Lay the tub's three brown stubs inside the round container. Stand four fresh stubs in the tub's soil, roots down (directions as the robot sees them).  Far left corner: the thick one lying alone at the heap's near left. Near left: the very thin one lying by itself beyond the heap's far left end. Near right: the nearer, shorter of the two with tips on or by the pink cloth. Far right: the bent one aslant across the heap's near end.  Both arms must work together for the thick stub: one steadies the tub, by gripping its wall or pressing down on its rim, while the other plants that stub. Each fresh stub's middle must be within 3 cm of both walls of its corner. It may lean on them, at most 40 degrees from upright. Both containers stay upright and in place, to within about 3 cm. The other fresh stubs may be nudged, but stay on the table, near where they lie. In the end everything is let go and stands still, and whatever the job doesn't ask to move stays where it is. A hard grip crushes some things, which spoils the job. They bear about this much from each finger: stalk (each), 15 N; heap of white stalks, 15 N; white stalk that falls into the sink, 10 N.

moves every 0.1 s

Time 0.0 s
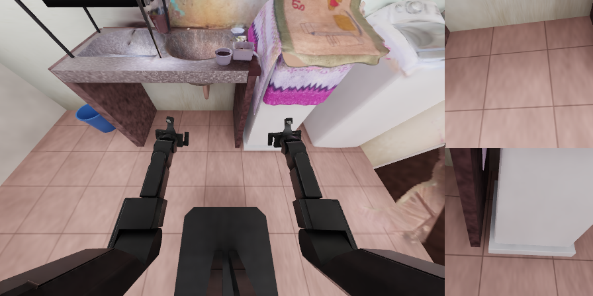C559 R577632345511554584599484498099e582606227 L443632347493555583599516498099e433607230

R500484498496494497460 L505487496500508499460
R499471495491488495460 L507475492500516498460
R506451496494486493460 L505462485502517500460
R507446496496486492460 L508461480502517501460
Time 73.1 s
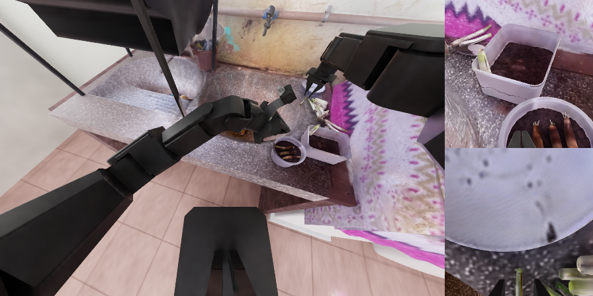C560 R602598376496600495574500433018e590524308 L549573305593538498498500400001e434580287

R498508500
R498508500
R499507499
R499504499
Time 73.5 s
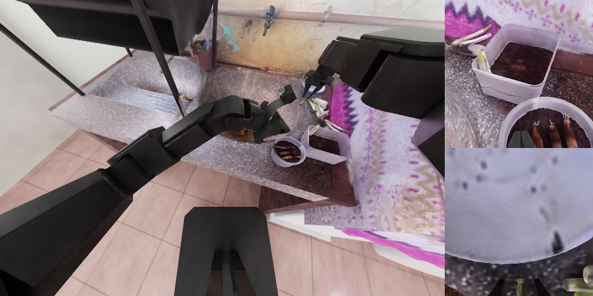C560 R602600376496600494574499433018e588525308 L549573305593538498498500400001e434580287

R499502500e496500502
R499502500e496500502
hold
R499502499
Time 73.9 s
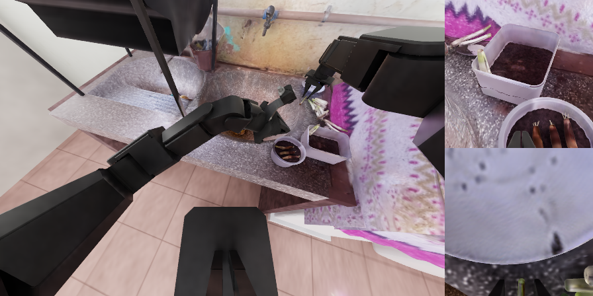C560 R601600377494600495574501432018e588525309 L549573305593538498498500400001e434580287

R499502499
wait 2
R499502499
R499501499
R499500499
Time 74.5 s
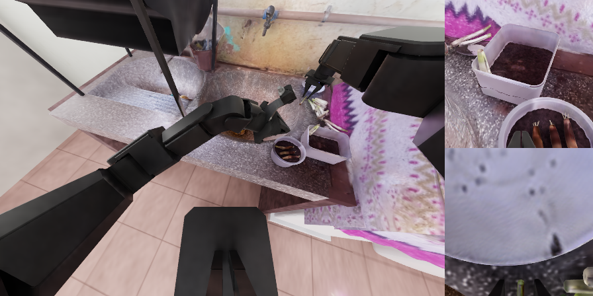C560 R602600377495600495574501433018e587525309 L549573305593538498498500400001e434580287

R499499499499500501488
R499500499499500501488
hold
hold
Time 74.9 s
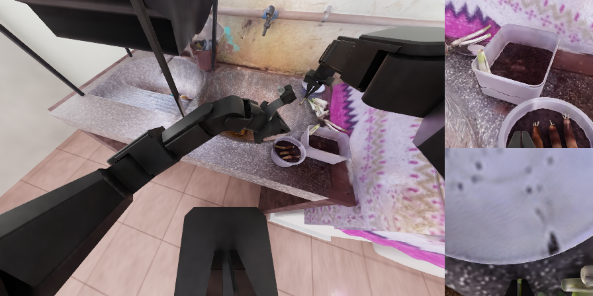C560 R602600376495600494574500433002e587525309 L549573305593538498498500400001e434580287

hold
hold
R499495500
R499490500
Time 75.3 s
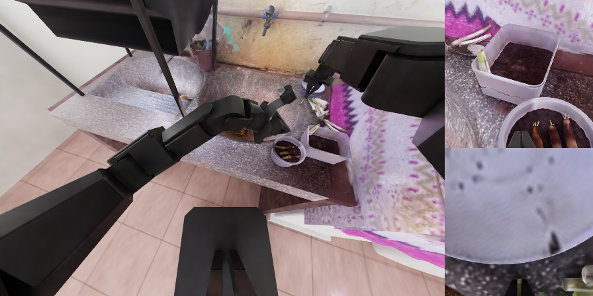C560 R601600376495600494574500432002e587524309 L549573305593538498498500400001e434580287

R500480501
R499472501
R505474503
R510481504503501499500
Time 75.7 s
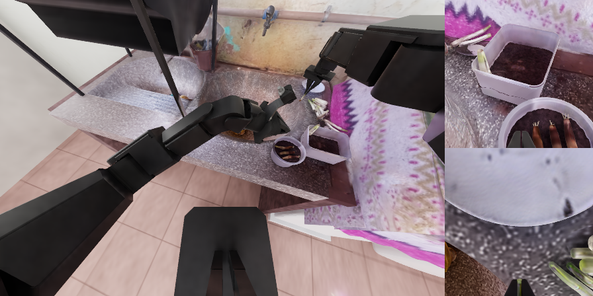C560 R599595376494600493574500433002e589521308 L549573305593538498498500400001e434580287

R509492501
R507493500
R507494499
R507494499
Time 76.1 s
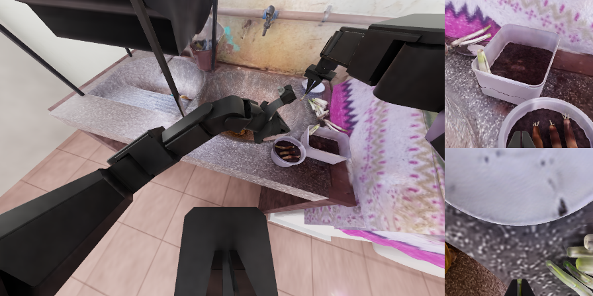C560 R599594376494600493574500433002e590520308 L549573305593538498498500400001e434580287

R507494500
R504494502
R501495502
R501497501
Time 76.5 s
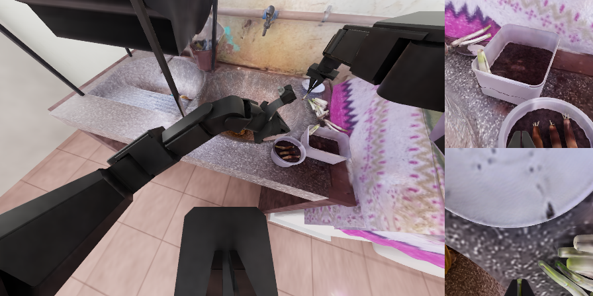C560 R601593376494600494574500432002e591520307 L549573305593538498498500400001e434580287

hold
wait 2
R500494499503492498500
R500489498506485496500
R497486494506482496500
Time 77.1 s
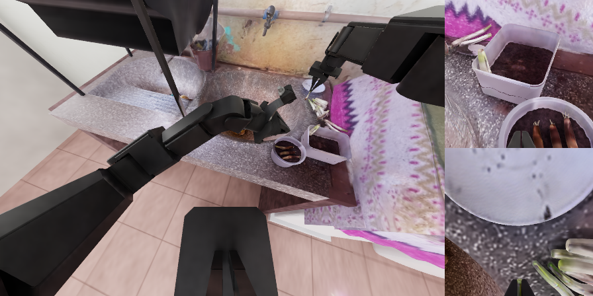C560 R603590376500600500581500441002e598517304 L549573305593538498498500400001e434580287

R492488492506482496500
R487492489506480497500
R487492487507480497500
R490491485507481498500
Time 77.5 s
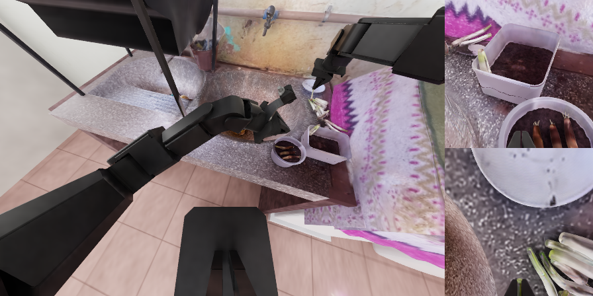C560 R601586373505599512593500463002e610512296 L549573305593538498498500400001e434580287

R490490484507481498500
R489491483508482498500
R487491481507482499500
R488491479507481500500
